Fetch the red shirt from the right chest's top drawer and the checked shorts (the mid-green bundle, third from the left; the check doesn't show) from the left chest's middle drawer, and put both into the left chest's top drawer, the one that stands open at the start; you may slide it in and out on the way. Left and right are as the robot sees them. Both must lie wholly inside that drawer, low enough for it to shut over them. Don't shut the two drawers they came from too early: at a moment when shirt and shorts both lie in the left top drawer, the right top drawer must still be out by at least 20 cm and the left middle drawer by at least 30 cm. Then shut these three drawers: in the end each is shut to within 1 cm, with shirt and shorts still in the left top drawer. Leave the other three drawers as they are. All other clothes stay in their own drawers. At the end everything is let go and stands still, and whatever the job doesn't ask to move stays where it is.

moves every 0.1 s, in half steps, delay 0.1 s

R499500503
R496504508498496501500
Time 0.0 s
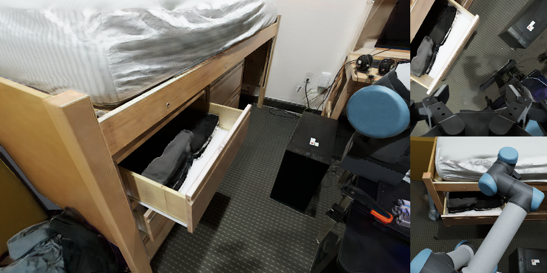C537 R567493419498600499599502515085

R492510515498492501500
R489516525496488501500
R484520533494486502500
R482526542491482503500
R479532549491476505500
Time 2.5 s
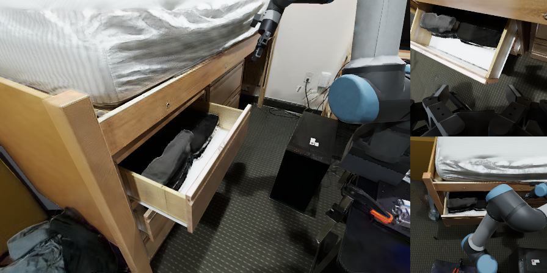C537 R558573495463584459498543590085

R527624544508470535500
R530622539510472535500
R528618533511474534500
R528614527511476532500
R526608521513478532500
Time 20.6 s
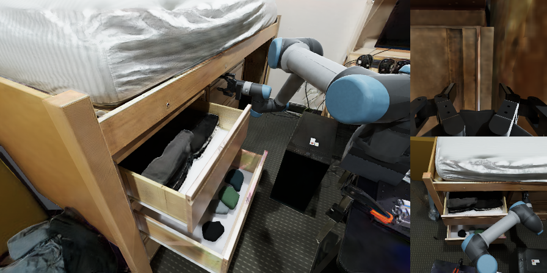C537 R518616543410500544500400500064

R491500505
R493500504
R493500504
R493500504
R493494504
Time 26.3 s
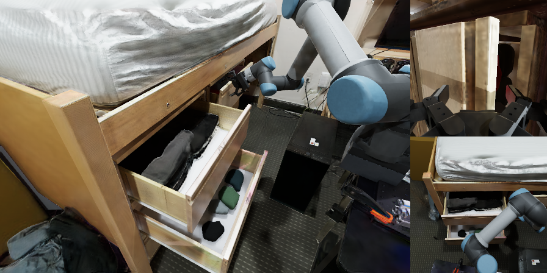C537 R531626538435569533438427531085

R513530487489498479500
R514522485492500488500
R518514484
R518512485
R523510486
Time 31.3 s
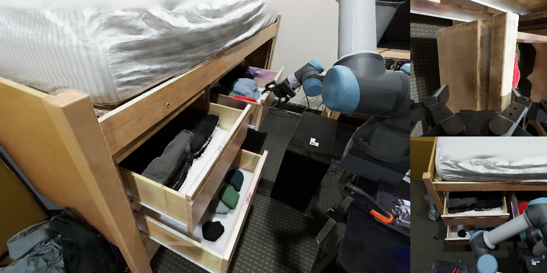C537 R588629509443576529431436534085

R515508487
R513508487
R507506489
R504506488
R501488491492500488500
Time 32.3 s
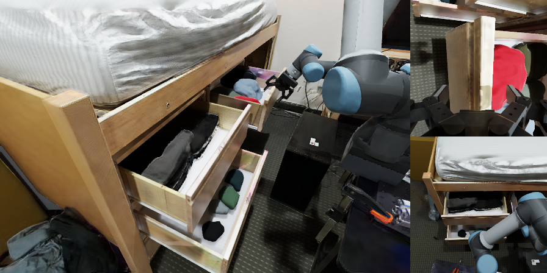C537 R590621508460589521420455540085

R467448528483500468500
R453446541483500470500
R441444556484500472500
R439444556483500474500
R461468536490500484500
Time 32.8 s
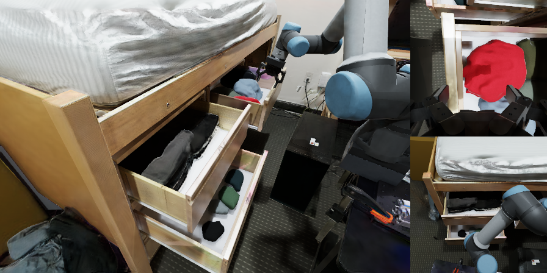C537 R582607517483598509412480544085

R483492512494500494500
R500514494
R500512494
R500514494
R500514494
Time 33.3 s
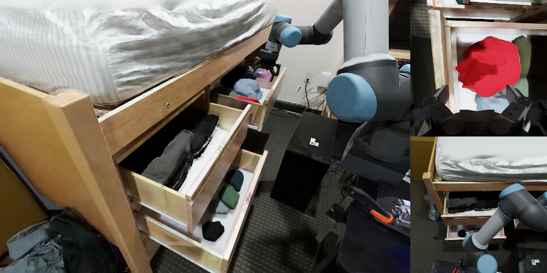C537 R578603521487599507412486544085

R500510494
R501506496
R499504498
hold
hold
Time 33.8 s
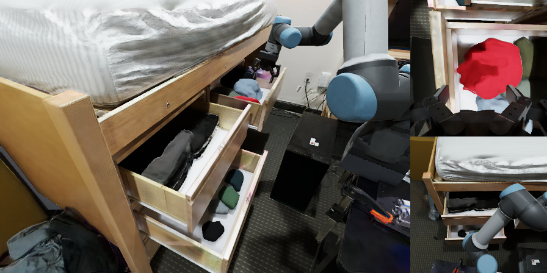C537 R578605520487599506412486545085

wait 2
R492518509
R472560530
R444614553
R426650561
R429654551
R449614532
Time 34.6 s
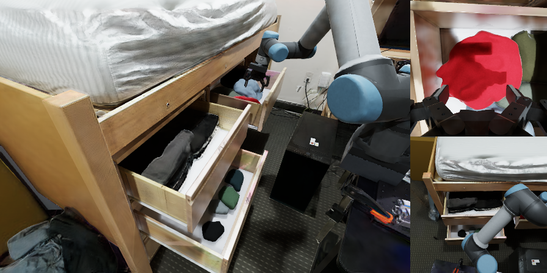C537 R567628530487599505412486545085

R475556515
R492514503
hold
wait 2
R499512503
R499524503
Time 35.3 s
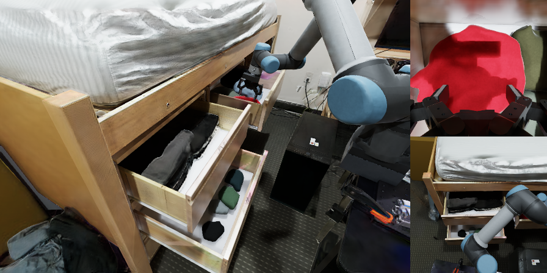C537 R564636532487599506412486545085

R498532501
R500532500
R500520500
R501522502
R501524502
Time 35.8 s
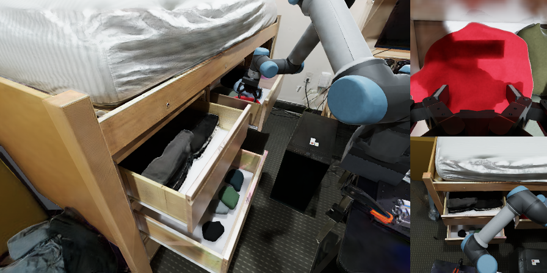C537 R564642532487599505412486545085

R501534502
R501534502
R500522500
R502520499
R501520497
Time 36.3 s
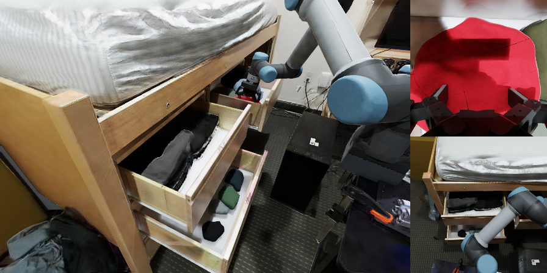C537 R564647532487599506412486544085

R502524499
R502520499
R502514499
R500510500
R502506499500498500460
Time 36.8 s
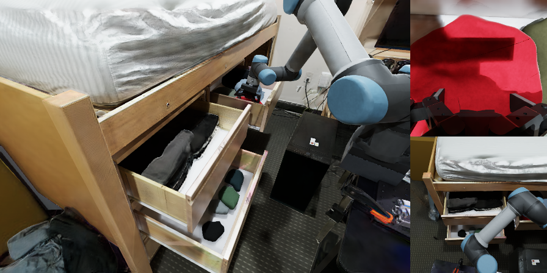C537 R564651532487599506412486544085

R502504499500498500460
R501504497500500500460
R501504497500500500460
R501504497500500500460
R503500495497500499460
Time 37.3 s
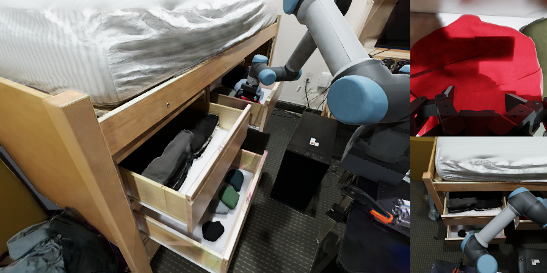C537 R563650532487599507411486544050

R503504495497500499460
R503500495497500499460
R501500496500500500460
R501500496500500500460
hold
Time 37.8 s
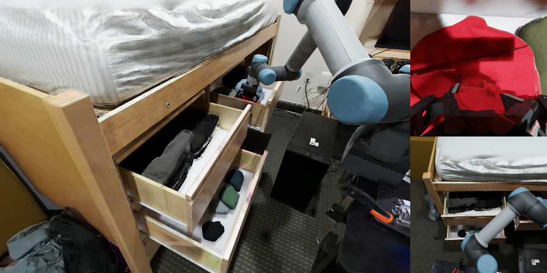C537 R564651532488599506411486544047

hold
hold
hold
R503478497
R504454494
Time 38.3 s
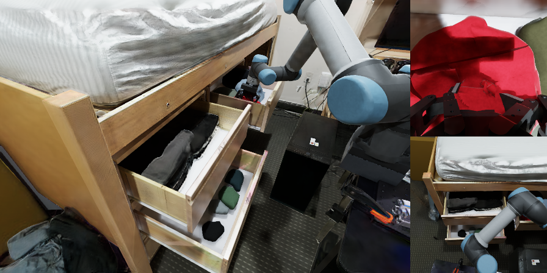C537 R564650532488599506411486544047

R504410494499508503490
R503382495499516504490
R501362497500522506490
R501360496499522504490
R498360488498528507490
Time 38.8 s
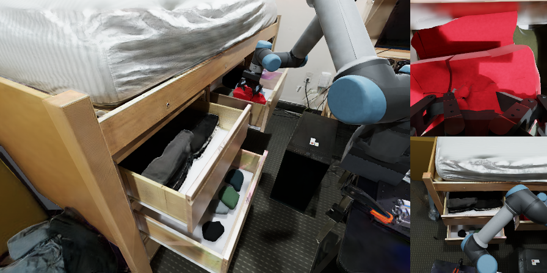C537 R564627530486599506417485553036

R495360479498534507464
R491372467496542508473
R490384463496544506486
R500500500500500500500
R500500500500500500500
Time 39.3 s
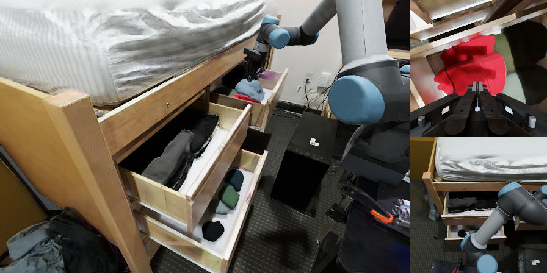C537 R562603524484598508435483574001

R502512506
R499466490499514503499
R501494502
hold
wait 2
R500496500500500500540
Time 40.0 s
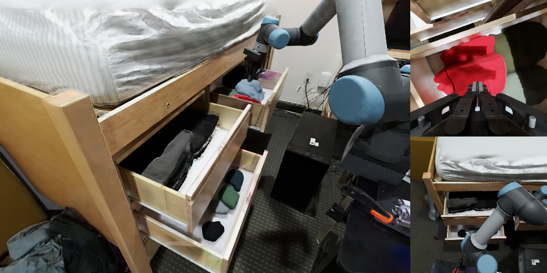C537 R563605525483598507433483572001

R500498500500500500540
R500498500500500500540
R501498502500500500540
R500498500500500500540
R500498500500500500540
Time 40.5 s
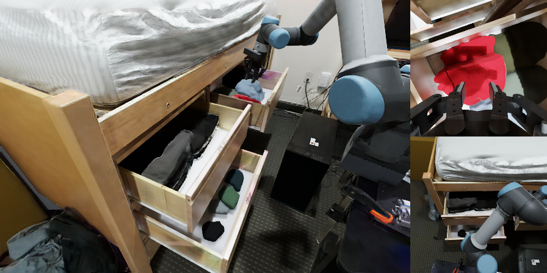C537 R563605525483598507433484572047

R500500500500500500538
R500500500500500500526
R500500500500500500515
hold
hold
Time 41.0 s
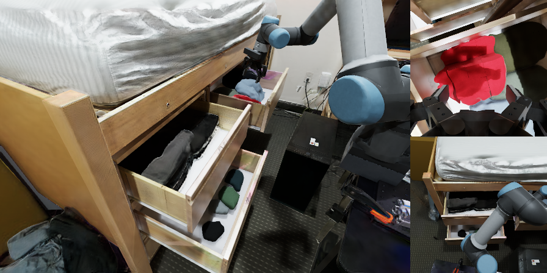C537 R563605525483598507433484572085

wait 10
R499516504501494497500
R496560514503478495500
R494614521504460492500
R492652520506450492500
R493650511506452492500
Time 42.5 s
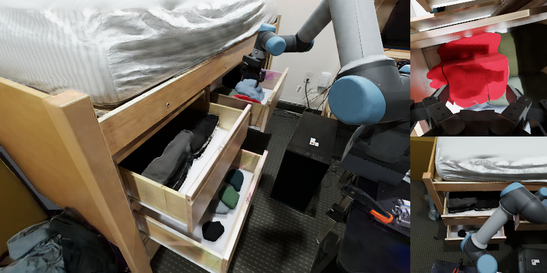C537 R562620528486599507420484557085

R495612504504464492500
R497558499501482496500
R499520496
R499506496
R499506496
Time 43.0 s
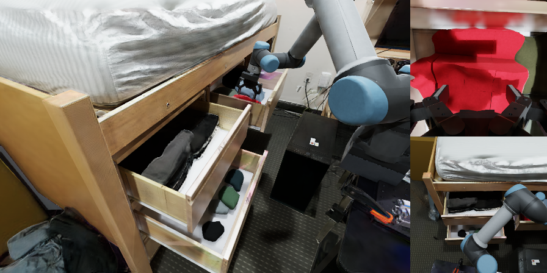C537 R562634529488599506411486544085

R499506496
R499506496
R499506498
R499504498
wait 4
R503512501
R503524503
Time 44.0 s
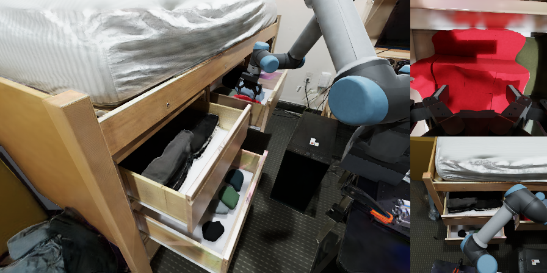C537 R562634529488599506411486544085

R506534504
R506532506
R506526506
R504524507
R504524505
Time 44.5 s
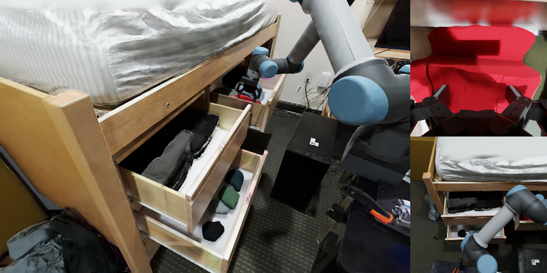C537 R562641529488599506411486544085

R503524503
R503522503
R503520503
R501520504
R503518503
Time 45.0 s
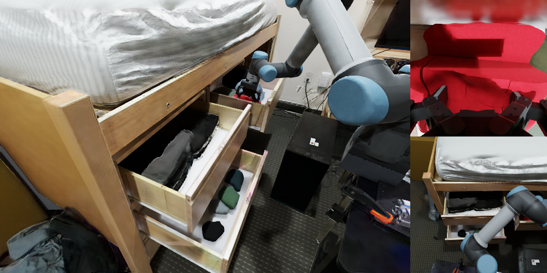C537 R562646529488599506411486544085

R503516503
R503512503
R501512504
R501510504
R501508504
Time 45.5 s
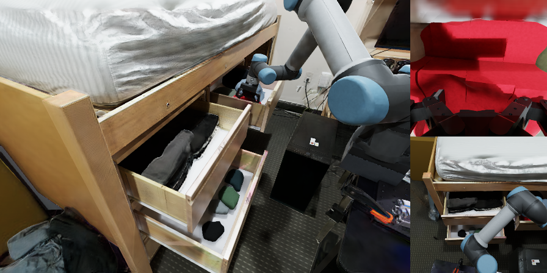C537 R562649529488599506411486544085

R503508503
R503508503
R503510501
R503508501
R503508501
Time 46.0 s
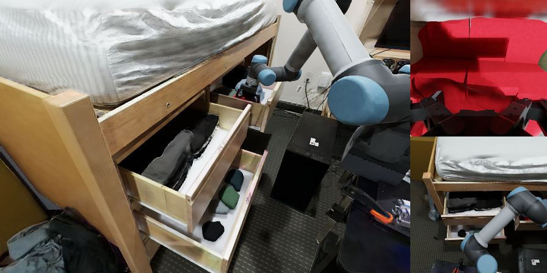C537 R562651529488599506411486544085

R503508501
R503510501
R502508499
R502508499
R502508499
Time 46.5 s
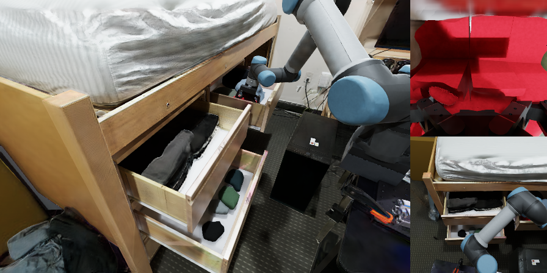C537 R562652530488599506411486544085

R502508499
R502508499
R502510499
R502510499
R503510497
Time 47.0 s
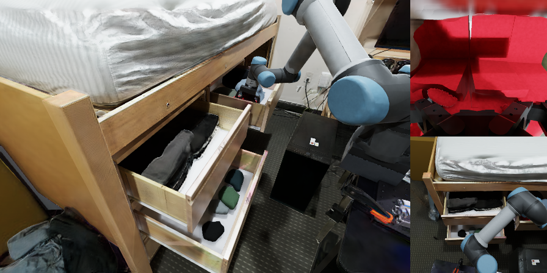C537 R562653530488599507411486544085

R503508497
R503508497
R503508497498500501460
R503508497498500501460
R503506497498500501460
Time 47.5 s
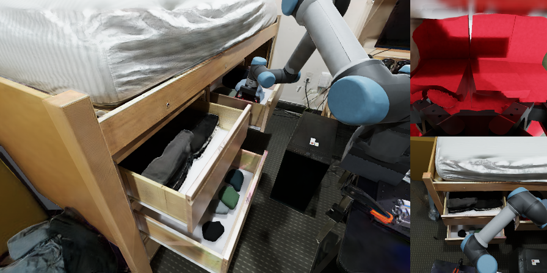C537 R562653530487599507411486544077

R504502494497500499460
R506508494497500499460
R506504492497500499460
R508510491496502499460
R506502492497502499460
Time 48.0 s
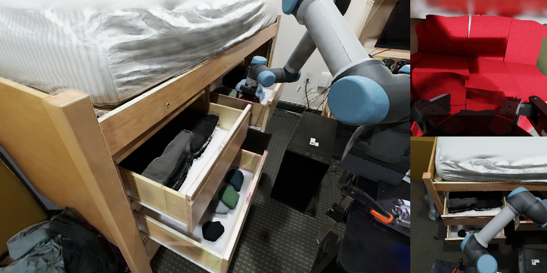C537 R562652530487599507411486543048

R507500496497502499460
R503500497500500500460
R502498499500500500461
R502498499500500500461
R502498499498500501461
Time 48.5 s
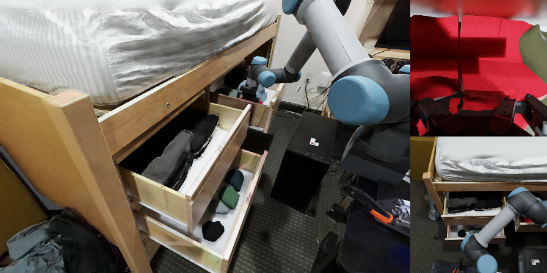C537 R562652529488599506411486544039

hold
hold
hold
hold
hold
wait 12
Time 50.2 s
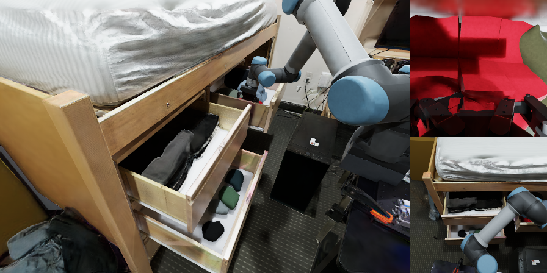C537 R562652529488599506411486544039

hold
hold
hold
hold
R503480501
R504464499
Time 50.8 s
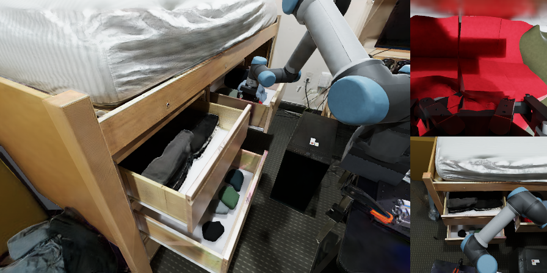C537 R562652529488599506411486544039

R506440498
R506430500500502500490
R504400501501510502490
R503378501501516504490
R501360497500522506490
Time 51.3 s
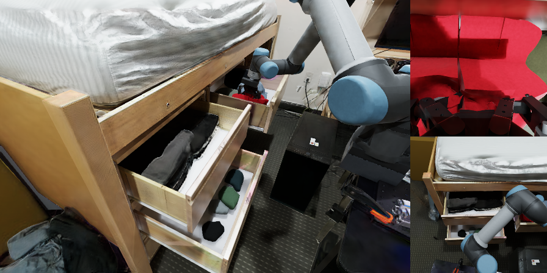C537 R563635528487599506413486548038

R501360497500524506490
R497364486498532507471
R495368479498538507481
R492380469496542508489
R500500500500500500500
